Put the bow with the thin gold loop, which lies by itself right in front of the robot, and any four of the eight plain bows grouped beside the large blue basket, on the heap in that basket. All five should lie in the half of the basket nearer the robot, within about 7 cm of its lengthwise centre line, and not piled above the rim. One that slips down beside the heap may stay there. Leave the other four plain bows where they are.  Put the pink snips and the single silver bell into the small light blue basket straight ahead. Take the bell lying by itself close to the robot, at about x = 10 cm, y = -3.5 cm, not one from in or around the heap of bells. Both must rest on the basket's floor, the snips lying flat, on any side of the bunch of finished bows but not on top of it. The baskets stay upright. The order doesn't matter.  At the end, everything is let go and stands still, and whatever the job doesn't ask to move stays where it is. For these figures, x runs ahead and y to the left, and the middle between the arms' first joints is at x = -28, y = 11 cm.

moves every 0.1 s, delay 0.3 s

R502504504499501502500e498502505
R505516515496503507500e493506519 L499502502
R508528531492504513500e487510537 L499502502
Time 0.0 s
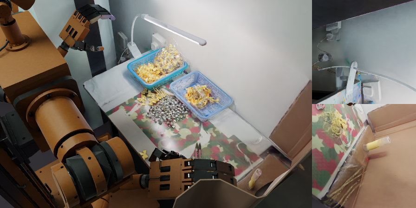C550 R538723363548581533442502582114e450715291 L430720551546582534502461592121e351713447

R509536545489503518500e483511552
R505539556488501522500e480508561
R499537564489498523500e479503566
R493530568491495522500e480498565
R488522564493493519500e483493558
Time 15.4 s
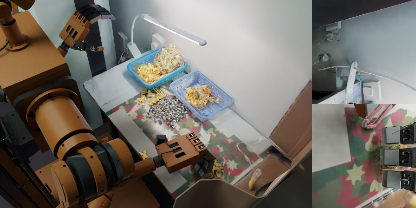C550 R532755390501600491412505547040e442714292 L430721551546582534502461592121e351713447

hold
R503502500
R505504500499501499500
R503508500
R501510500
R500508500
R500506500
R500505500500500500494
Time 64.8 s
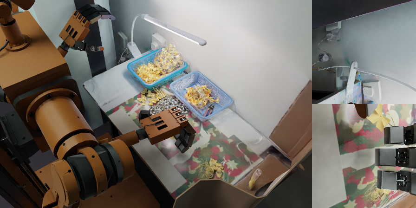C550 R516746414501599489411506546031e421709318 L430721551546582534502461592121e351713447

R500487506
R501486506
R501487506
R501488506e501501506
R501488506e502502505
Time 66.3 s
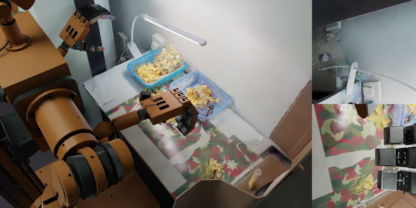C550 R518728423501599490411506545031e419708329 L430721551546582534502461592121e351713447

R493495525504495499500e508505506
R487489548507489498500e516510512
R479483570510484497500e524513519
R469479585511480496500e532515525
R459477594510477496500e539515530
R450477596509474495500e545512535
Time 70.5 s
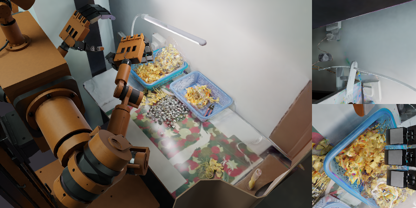C550 R472731508513599495414509450059e464711367 L430721551546582534502461592121e351713447

R494499496
R494499496500501501500
R495500496
R495500497500500502500
R496499498
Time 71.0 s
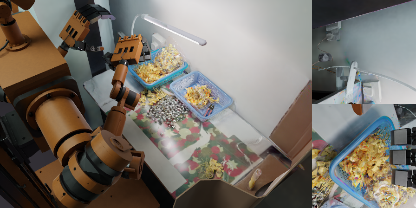C550 R470730506511599494413507452061e460711365 L430721551546582534502461592121e351713447

R497499498
R497500497499501501500
R497500497
R497500498
R498500499
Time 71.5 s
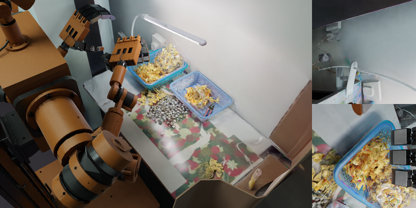C550 R468730505509599494412505452061e456712364 L430721551546582534502461592121e351713447

R498500499
R498500499
R498500498500500501500
R498499498
R498500498
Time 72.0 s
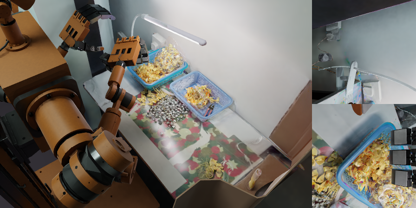C550 R466730504509599494412504452061e454712363 L430721551546582534502461592121e351713447

R498500499
R498500499
R498500499500501501500
R498499498
R498499499
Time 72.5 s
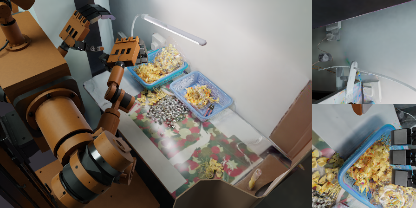C550 R465730503508600494412504452061e453712362 L430721551546582534502461592121e351713447

R499500500
hold
hold
hold
hold
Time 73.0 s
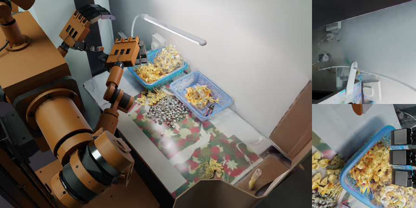C550 R465730503507600494412503453061e451712362 L430721551546582534502461592121e351713447

R502500498500501501500e499501498
R508500494501504502500e494502494
R517501487503508503500e486503488
R525504480504512505500e479503482
R532507471504515507500e474502477
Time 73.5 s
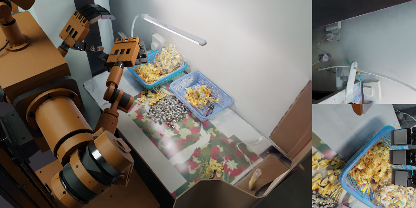C550 R465729502505600494411502455061e449712360 L430721551546582534502461592121e351713447

R539511462504517506500e469500473
R544516452503519503500e465497471
R548521441500520499500e462494469
R546524434499519499500e463491469
R540525429498516499500e465488469
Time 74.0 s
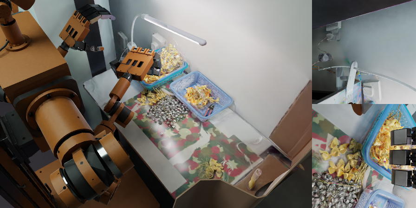C550 R483733485495600503402495481061e436712349 L430721551546582534502461592121e351713447

R535526426495514496500e467486470
R528526428493511494500e470485472
R519522435494508495500e474484476
R513518444493506495500e479486480
R507513458494504497500e485489485
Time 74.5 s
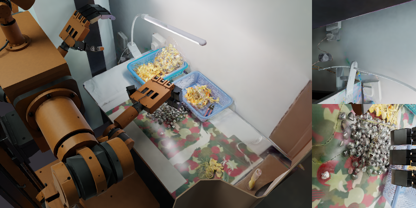C550 R503744449499600500400499510061e419707335 L430721551546582534502461592121e351713447

R503507476497502499500e491493492
R501503491e496497497
R500501498
hold
hold
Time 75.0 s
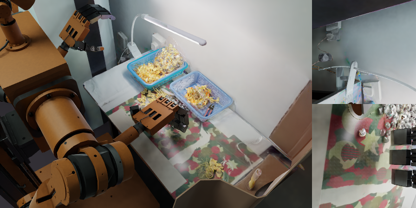C550 R507750431504600492401505516061e412702327 L430721551546582534502461592121e351713447

hold
R502503499500499500475
R504506497500499500475
R505507496499500499505
R505506497
R504506497e509508492
R503505497e510508490
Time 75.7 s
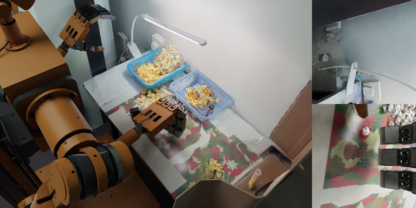C550 R507752430504600491401506515035e413703326 L430721551546582534502461592121e351713447

R503504498
R503504499
R503504499
R502503498
R502502498
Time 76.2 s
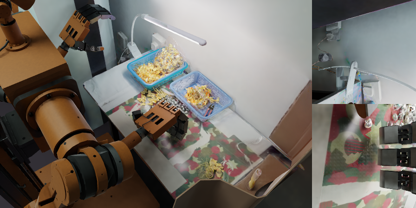C550 R509754428505599491401506515036e416705324 L430721551546582534502461592121e351713447

R501503499
R500503500e505504495
R500503500e506504495
R500502501
R500502501
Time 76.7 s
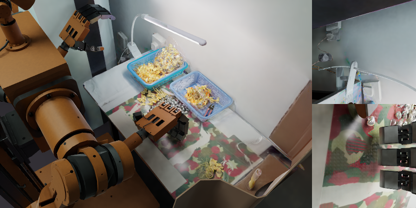C550 R510756427505599490401506516036e417706323 L430721551546582534502461592121e351713447

R500502500
R500502500
R500502500
R500502500
R500502500e505504496
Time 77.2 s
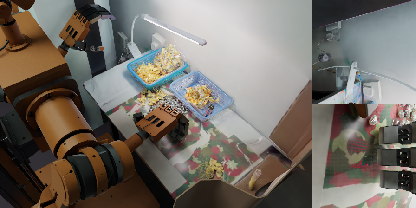C550 R510758428504599491401506516036e418707322 L430721551546582534502461592121e351713447

R501502500e506504495
R501502501
R501502501
R501502500
hold
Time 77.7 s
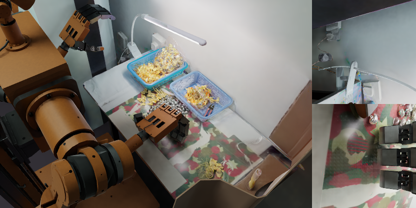C550 R511758428505599491401506516036e419708321 L430721551546582534502461592121e351713447

hold
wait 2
R500498502
R500496504501499501500
R501499502
R501501501
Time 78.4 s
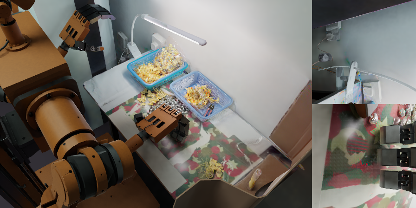C550 R511758428505600491401506516036e420709321 L430721551546582534502461592121e351713447

R500502500
R500502500
R500502500500500500494
R500502500500500500494
hold
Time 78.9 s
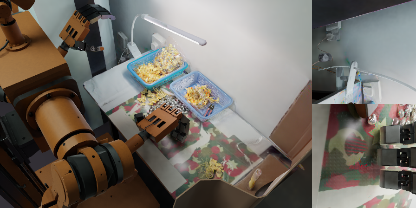C550 R511759429505600492401506515036e421709321 L430721551546582534502461592121e351713447

R500502500500500500493
R500502500500500500495e505503497
R500502500e505503496
R500502500500500500493
R500502500500500500495
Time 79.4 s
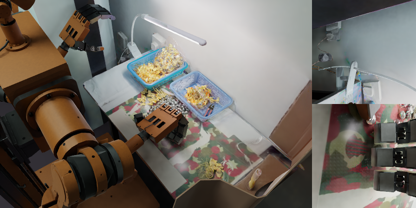C550 R511759429504600492401505515024e421709321 L430721551546582534502461592121e351713447

R500502500
R501501500500500500493
R501501500499500500495
hold
hold
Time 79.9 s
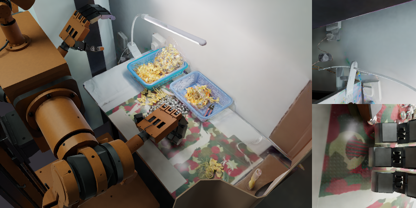C550 R510760429504600493401505515011e422710320 L430721551546582534502461592121e351713447

hold
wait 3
R500499499
R500498499500501499500
R500495500
R500494501
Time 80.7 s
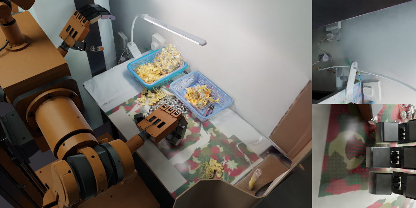C550 R511760429504600492401505515012e422710321 L430721551546582534502461592121e351713447

R500492500
R500491500
R500488500
R500486501
R500486500
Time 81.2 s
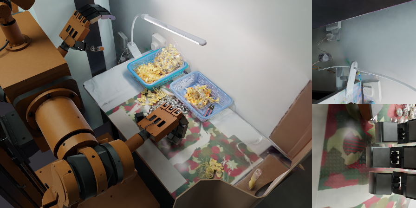C550 R512757429505600492401506516012e421709321 L430721551546582534502461592121e351713447

R500486500
R500487500
R500492501
R500498501
hold
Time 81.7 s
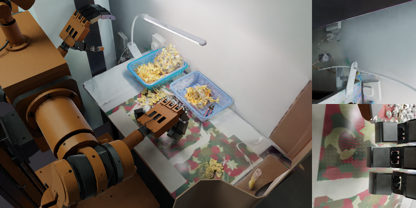C550 R512750429505600492401506516012e420709320 L430721551546582534502461592121e351713447

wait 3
R502497505
R503494510
R504493512
R504493512500499499500
R504493512
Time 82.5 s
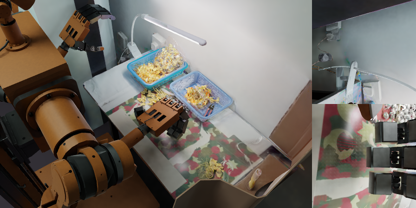C550 R512749430504600492401506516012e420709322 L430721551546582534502461592121e351713447

R505493512
R504493513
R504493513499499500500
R504493512e508504508
R505493512
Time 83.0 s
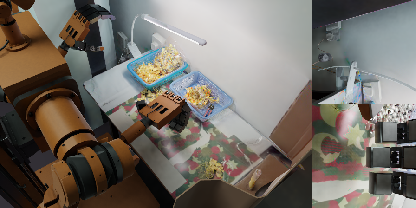C550 R514745437505600492401507515012e423710327 L430721551546582534502461592121e351713447

R504493513501499500500
R504493513
R504493512
R504493512
R504493512500499499500
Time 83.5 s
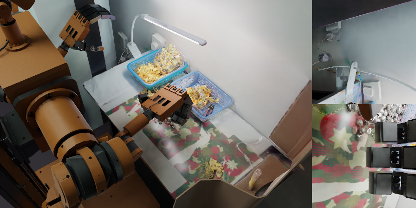C550 R516741444506599491401507513012e426712332 L430721551546582534502461592121e351713447

R504493513
R505493512
R504493512
R504495513500499499500
R505498514
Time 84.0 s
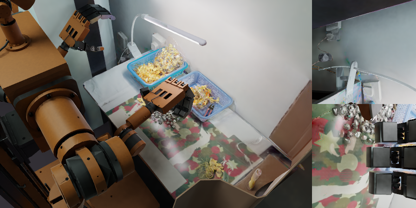C550 R518738449507599491401508512012e429712337 L430721551546582534502461592121e351713447

R505499514
R505499514499499500500
R505499514
R505499513
R503499511500499499500
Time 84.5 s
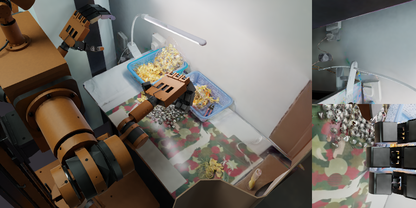C550 R520737456508599490401509511012e432712343 L430721551546582534502461592121e351713447

R504499511
R505499512
R505498514
R505498514500499499500
R505499514
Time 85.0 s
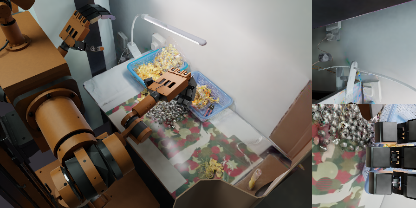C550 R523737463509599490401510510012e436712349 L430721551546582534502461592121e351713447

R505499514
R503499511
R504499511500499499500
R505499512
R505498513
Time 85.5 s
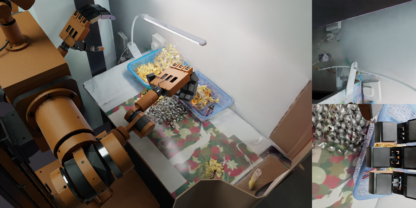C550 R525737469510599490401510509012e440711355 L430721551546582534502461592121e351713447

R505499514
R504499515500499500500
R504498515
R504498511
R505500510501497500500
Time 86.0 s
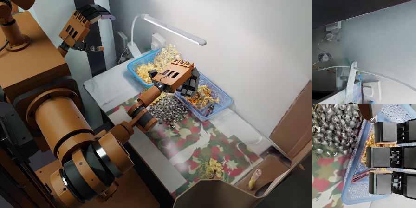C550 R528737476511599489401512507012e445711359 L430721551546582534502461592121e351713447

R506502511501494499500
R510502511500494497500
R510503510500494497500
R509503511500494498500
R508502507500496498500
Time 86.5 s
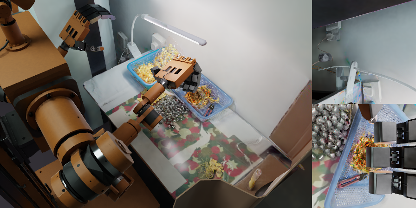C550 R531737482514599490401514501012e455712360 L430721551546582534502461592121e351713447

R507501507500496498500
R508502510500495498500
R510502511500494498500
R510502511500494498500
R511502510500494497500
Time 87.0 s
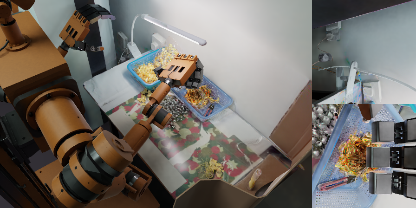C550 R535739487517598492402517492012e469714358 L430721551546582534502461592121e351713447

R508502507500496498500
R506506504
R504510504
R504513505
R504512505
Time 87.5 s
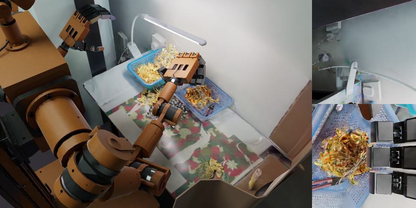C550 R539741491520598494403519484012e482713358 L430721551546582534502461592121e351713447

R504512505
R504511505
R502512503
R502512502
R501508501
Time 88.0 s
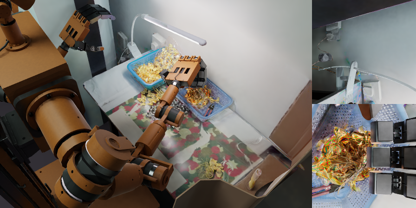C550 R541748493520598494403519484012e484711361 L430721551546582534502461592121e351713447

R500502500500500500515
R500500500500500500515
hold
hold
hold
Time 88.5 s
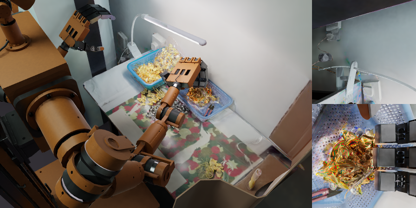C550 R542749494521598495403520484029e485710363 L430721551546582534502461592121e351713447

hold
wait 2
R499494500
R499489499
R499486499
R499486499
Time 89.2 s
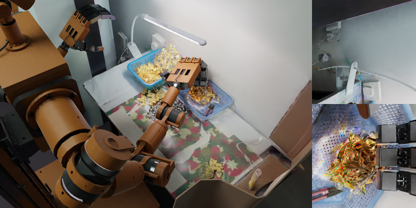C550 R541749494521598494403520484027e485710362 L430721551546582534502461592121e351713447

R499492499
R499492498
R499489497
R498486497
R498487497
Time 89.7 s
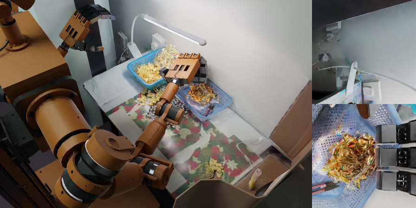C550 R540743494521598494403519483027e484711361 L430721551546582534502461592121e351713447

R498488497500500500505
R498487497500500500505
R498487497
R499488497
R496489495500500500512
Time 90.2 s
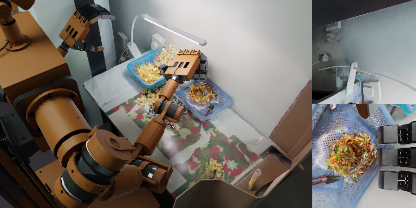C550 R539736492521598495403520483031e483713359 L430721551546582534502461592121e351713447

R494490493500500500513
R493492492
R493492492
R494493493
R494492493500500500512
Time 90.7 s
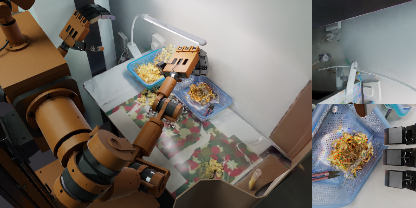C550 R536730490521598495403520483043e480714357 L430721551546582534502461592121e351713447

R493491492500500500512
R493491492
R493491492
R494492493
R497497496
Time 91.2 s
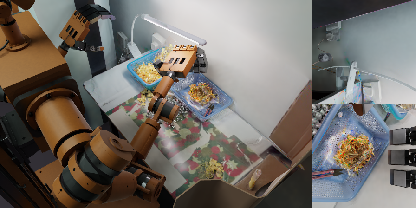C550 R533725486521598495403519483055e477716354 L430721551546582534502461592121e351713447

hold
hold
hold
hold
R505504500501503502500
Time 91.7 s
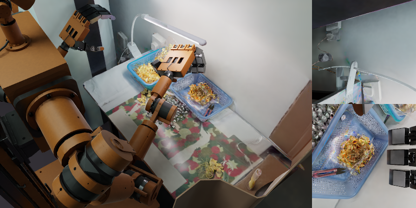C550 R531724484521598495403519483056e474716353 L430721551546582534502461592121e351713447

R509508499502505504500
R509510499502506504500
R510509499502507504500
R505506500501504503500
R505506500501504503500
R509508500502506504500
R510509499502507505500
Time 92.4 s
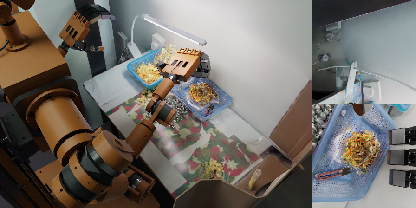C550 R536728483514599496401514493056e468715357 L430721551546582534502461592121e351713447

R509509499502506505500
R505506500502504503500
R506506500502504503500
R508507500502505504500
R509508499501506504500
